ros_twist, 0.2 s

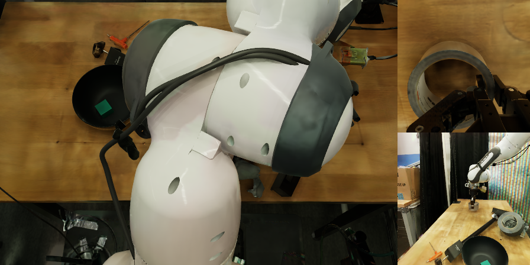R 559 -247 47, 3 1 -100, -4 100 1, 11. Camera 3 -22 817, 41 3 -91, 7 -100 0

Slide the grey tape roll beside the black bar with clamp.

twist: {linear: {x: 0.076, y: 0.215, z: -0.014}, angular: {x: -0.01, y: 0.00, z: 0.01}}
gripper: {position: 0.000}
